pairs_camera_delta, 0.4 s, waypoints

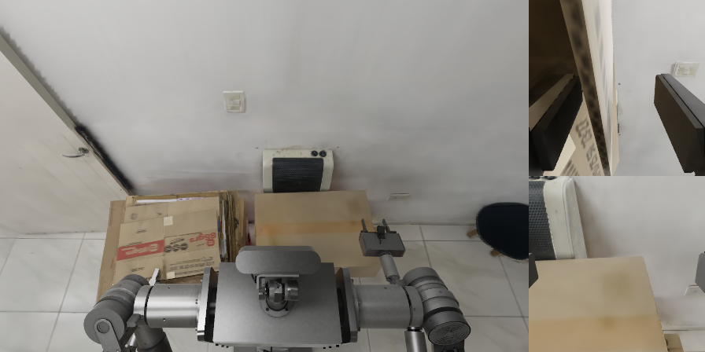R 459 195 1273, 2 -64 77, 100 2 -1, 80. L -435 399 1243, 19 -85 49, -2 -50 -86, 37. Camera 1438, -2 -51 -86

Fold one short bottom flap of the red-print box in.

R: position x=+0 y=+0 z=+0 | L: position x=-36 y=+5 z=+1 rotation rx=-1.0 ry=-2.5 rz=-3.8 grip=-14
